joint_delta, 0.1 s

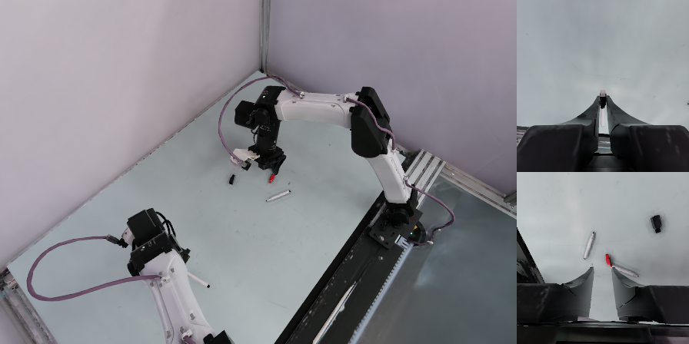R joints 16 128 111 -77 -25 -72, 379 -159 84, -18 40 -90, 98 -3 -21, 38. L joints -14 106 80 -46 -8 -24, 373 223 90, 32 5 -95, 21 -98 2, 12. Camera 110 202 834, 33 -38 -86, -76 -65 0

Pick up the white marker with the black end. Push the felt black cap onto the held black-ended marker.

R506467420555545443500 L536530468572545613488
